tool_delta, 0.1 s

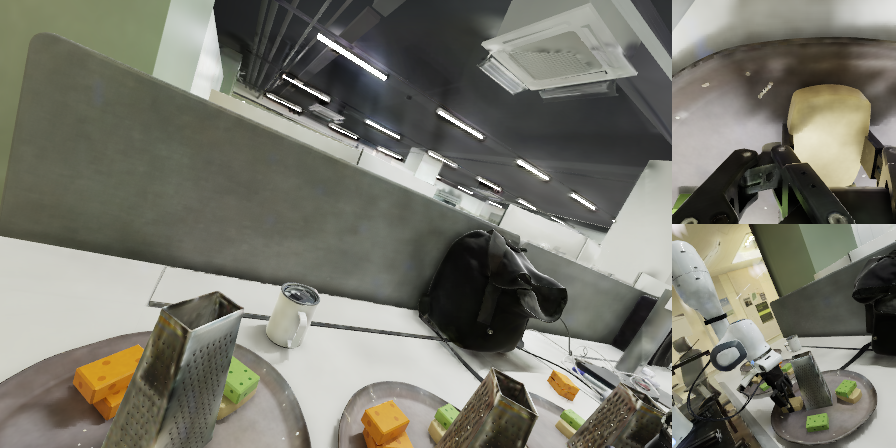R 634 330 343, 7 99 15, -91 0 41, 50. Camera 346, 6 16 99, 93 -36 0

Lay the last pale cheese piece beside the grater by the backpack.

R500500500500500500523
